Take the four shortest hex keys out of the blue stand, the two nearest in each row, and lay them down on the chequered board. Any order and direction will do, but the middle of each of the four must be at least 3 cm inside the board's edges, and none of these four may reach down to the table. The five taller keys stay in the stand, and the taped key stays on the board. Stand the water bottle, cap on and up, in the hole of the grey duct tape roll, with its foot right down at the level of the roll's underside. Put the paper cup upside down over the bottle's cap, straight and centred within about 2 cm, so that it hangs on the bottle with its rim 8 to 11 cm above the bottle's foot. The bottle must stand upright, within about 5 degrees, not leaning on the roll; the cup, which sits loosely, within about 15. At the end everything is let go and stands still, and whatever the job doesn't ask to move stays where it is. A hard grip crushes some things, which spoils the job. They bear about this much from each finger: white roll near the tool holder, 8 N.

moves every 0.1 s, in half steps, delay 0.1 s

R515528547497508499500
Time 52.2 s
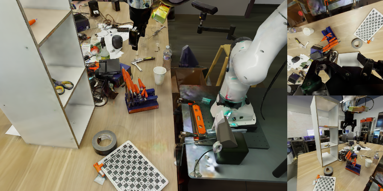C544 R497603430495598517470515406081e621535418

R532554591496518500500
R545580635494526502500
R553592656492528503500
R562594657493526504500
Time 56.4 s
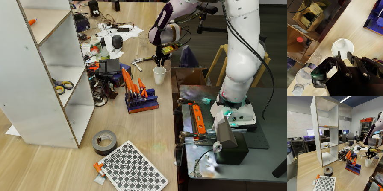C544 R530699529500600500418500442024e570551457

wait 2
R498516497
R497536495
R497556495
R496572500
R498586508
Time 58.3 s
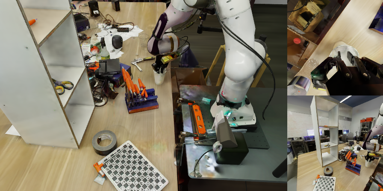C544 R529715527499600500418499443024e564560464

R498506504
hold
R501494497
R501492497
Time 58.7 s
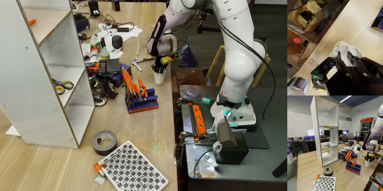C544 R529717528500600500418500442024e562561465

R502492496
R502492496
R502492496
R502492496
R502492496
R502494496
R504496495
R506498494
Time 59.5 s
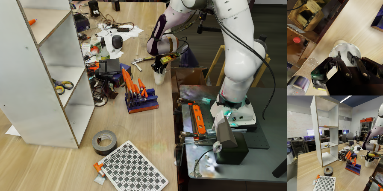C544 R528716528499600500418500442024e563561465

R506500494
R504500495
R502500496
hold
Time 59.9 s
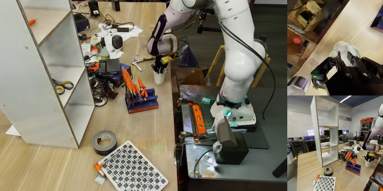C544 R529716528499600500418500443024e563561465

hold
hold
R500500500499500498525
R500500500499500498525
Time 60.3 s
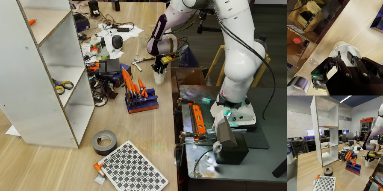C544 R529716527500600500418500443024e563561465

R500500500499500498523
R498500501501500497510
hold
hold
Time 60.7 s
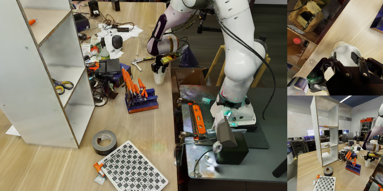C544 R529716527500600500418499443048e563561465

hold
hold
R500500504
R500500504
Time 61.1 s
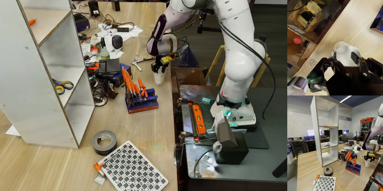C544 R529716527500600500418500442048e563561464

hold
hold
hold
hold
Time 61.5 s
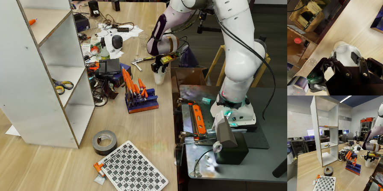C544 R529715527501600500418500443048e562561464

hold
hold
R500502500500500500494
R500502500500500500494
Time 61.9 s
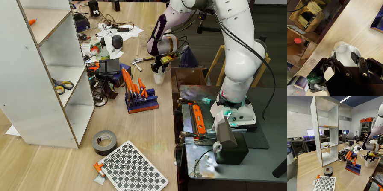C544 R529715527501600500418501443048e562561464

R500502500500500500495
hold
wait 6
R500502500500500500507
R500502500500500500507
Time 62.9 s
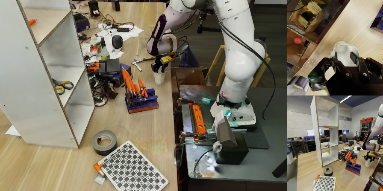C544 R529715527501600500418501443043e562561464

R500502500500500500506
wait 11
R500480500
R500460500
R501418502
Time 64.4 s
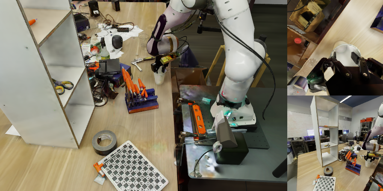C544 R529715528501600500418501443049e563560464

R502376503
R504348488
R505334466
R509344416
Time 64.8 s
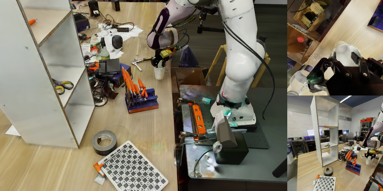C544 R529703531502600501418502442049e567554459

R514360375
R517376336
R518384316
R516396308497498507500
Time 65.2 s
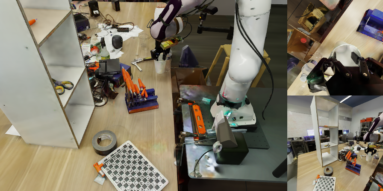C544 R528686521503600501418503443049e578543448

R515406306497498507500
R509432308495494508500
R500454309497490507500
R489490311497484507500
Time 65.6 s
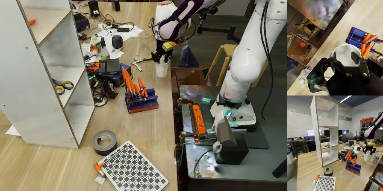C544 R528673493503600501419503442049e598535434

R481518313499480506500
R475546322500478504500
R470564332500480504500
R468584352499484506500
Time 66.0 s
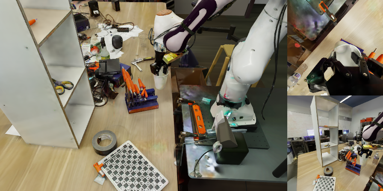C544 R525675467502600501425502434049e604534428

R467600372498488504500
R466622394497494502500
R466636408
R472638430
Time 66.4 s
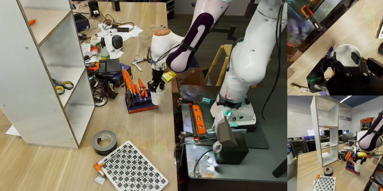C544 R521686450501600502429502429049e596535427

R474634448
R477618472
R480604487
R485574495
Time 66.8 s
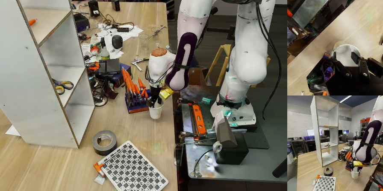C544 R518707440501600501430502428049e570543430

R489550498
R491524496
R491504496
R492498495
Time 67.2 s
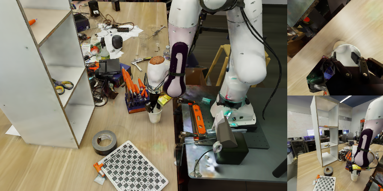C544 R518716440502600501430502429049e560549431

R492498495
R494498494499504503486
R495498496499504503486
R498498497499502503487
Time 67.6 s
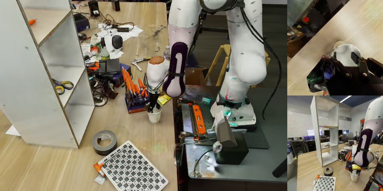C544 R517715440502600500429501429042e560549431

hold
hold
hold
R504500502
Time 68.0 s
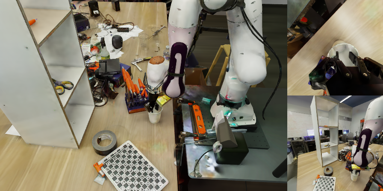C544 R516715440501600500428501431035e560549431

R504500500
R504500500
R504500500
hold
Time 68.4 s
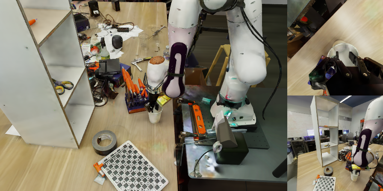C544 R516715440501600500429501430035e560550431

hold
hold
hold
hold
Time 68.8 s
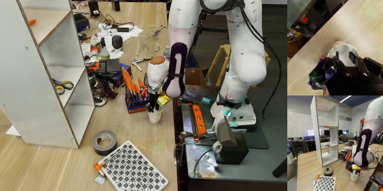C544 R517715440501600500429501430035e560549431

hold
R500470500
R500442500
R499396503
R502352506
R493344542499502498500
R487352577498502497500
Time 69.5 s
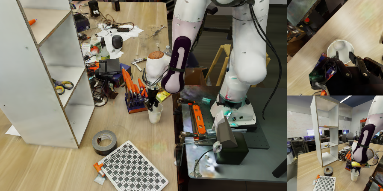C544 R515706440501600500429501430035e569544430

R480384622498504497500
R471416656497504492500
R466440678497506492500
R462454687496506490500
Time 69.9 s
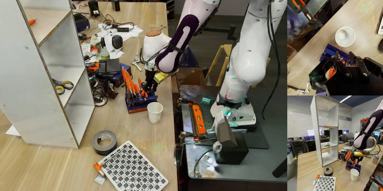C544 R512689455502600499428500430035e585537430

R470462689495506489500
R479468691495504489500
R491470692495504489500
R501470693495504489500
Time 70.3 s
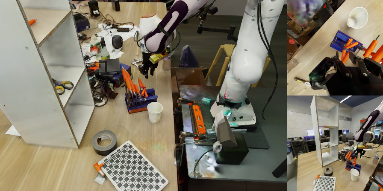C544 R509681481504600497427501432035e583539436

R516470693495502489520
R525468693494502490520
R538468691495502492519
R549468689495502492506
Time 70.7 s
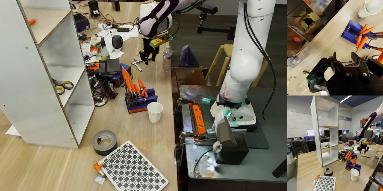C544 R512676507507600494427501432052e578542443

R563468685495500492500
R572468682493500493500
R581468676493500493500
R590468673493498493500
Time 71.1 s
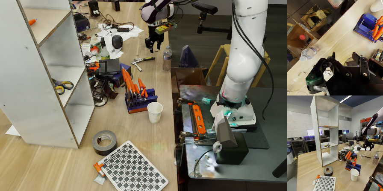C544 R521671532508599492427500432055e576546452

R600468669493498493500
R608466664493496493500
R599482646495498492500
R591498629495498492500
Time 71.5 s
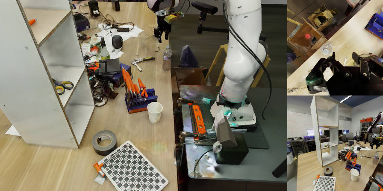C544 R536666554509599489429499430055e576551462

R561536589496500493500
R536566557496500493500
R519568533497500492500
R508556523498500494500
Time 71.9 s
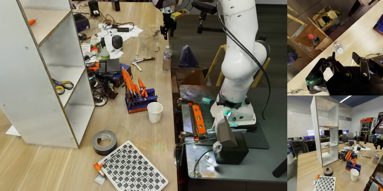C544 R545670566510599487429498429055e575556469

R505530523
R507508522
R509494522
R510490520
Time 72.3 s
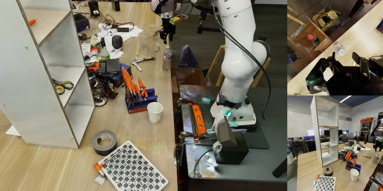C544 R544677566511598487430499429055e573560472

R512492519
R513494518
R514496515
R512498511
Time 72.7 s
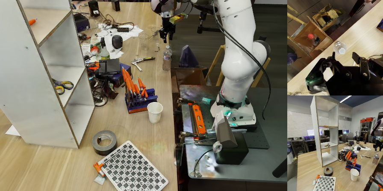C544 R544676567511599488429499429055e573560472

R508502505
R504502502
hold
hold
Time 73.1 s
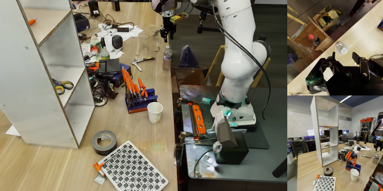C544 R545676569511599487429499430055e573561473

hold
hold
hold
hold
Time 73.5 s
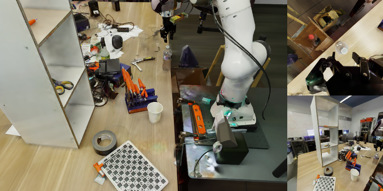C544 R545676569512598487429499430055e573561473

hold
hold
hold
hold
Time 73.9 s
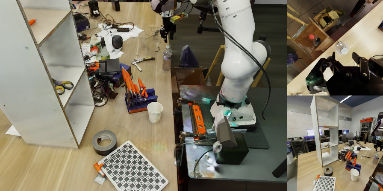C544 R545676569512598487430499429055e573561473

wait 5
R496508486
R492518477
R492534477
R494548480
R500556488
R502560496
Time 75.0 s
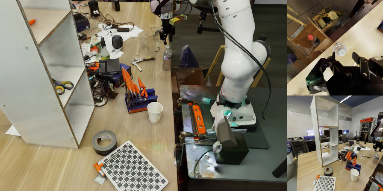C544 R544679566513598486430499429055e572561473

R503554501
R500546504
R499534506
R499522506
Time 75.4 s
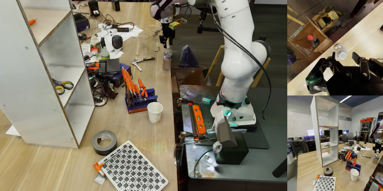C544 R545685565514598486430500428055e571563474

R497516507
R496512505504504502500
R496512505504504502500
R498512504
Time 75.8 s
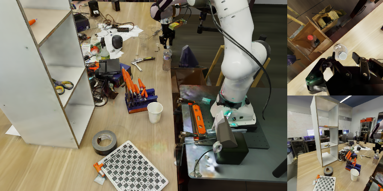C544 R545686565514598487430500428055e571563474

R498512501501504502460
R500512500501502502460
R498508501499502503460
R497504499499502503462
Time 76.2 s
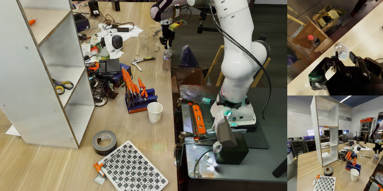C544 R545687566513598488430501429032e571563475

R497502499499502503473
R497502499499502503473
R499502498498500501473
hold
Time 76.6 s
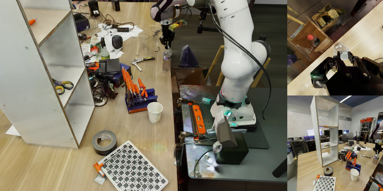C544 R544687566513598488429500430026e571563474

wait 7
R499482498
R499462498
R501422494500500500490
R504380491
R508334486
R513304483
R519292478
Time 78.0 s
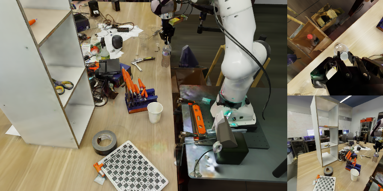C544 R543675565510599487428498430026e574558471

R524292478502498492490
R524298478502500492490
R525304480502500492490
R524308482502500492490
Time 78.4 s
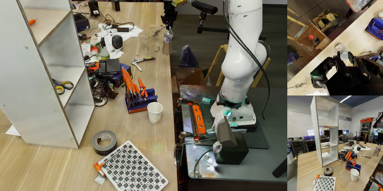C544 R543646562508599487429496430026e581549463

R526310486502500489490
R522318482502500489490
R516326476502500489490
R498350456502500489490
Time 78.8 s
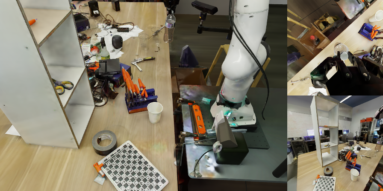C544 R544619559508599486429496430026e585545457

R484372437504500488490
R461408409505500490490
R445434386505500490490
R432456366504500491490
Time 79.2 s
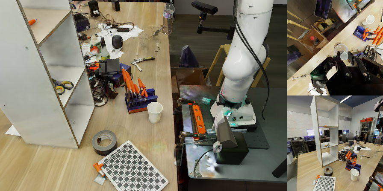C544 R538602550508599486429496430026e587542453

R429470351504500491490
R432478344504500491490
R437480344504502491490
R439478347505502492490
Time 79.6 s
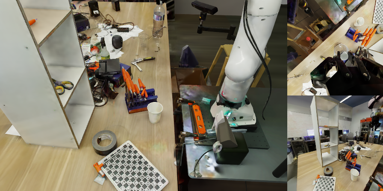C544 R524599532509599486429496430026e588539445

R439478351505502492490
R440480356506500494490
R438484357506498494490
R437494360506496494490
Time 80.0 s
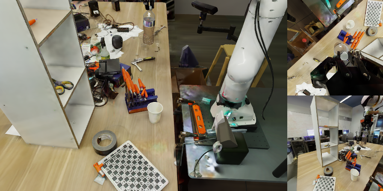C544 R509597508510598486429497430026e591537438

R436504361504494495490
R438520364505488497490
R436532368504486500490
R438548369503480501490
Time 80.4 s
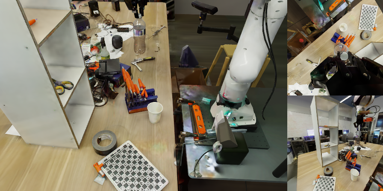C544 R495599483513598487433499426026e590536433

R439560370503476501490
R442572374503472501490
R441580376503470501490
R438586379503468501490
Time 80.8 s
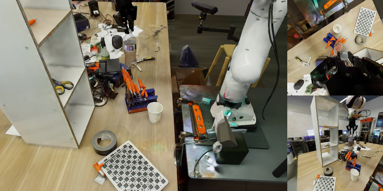C544 R484608462514598490444499417026e588537430

R436588380502466499490
R431588380502466499490
R430588381502464499490
R427588385503464501490
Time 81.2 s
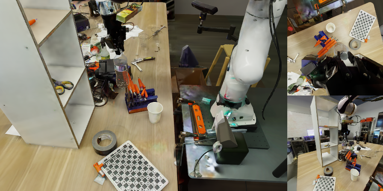C544 R474622441516598491459499409026e581538428

R427586388504462500490
R424584392506460501490
R419580395507460500490
R423578409507464500490
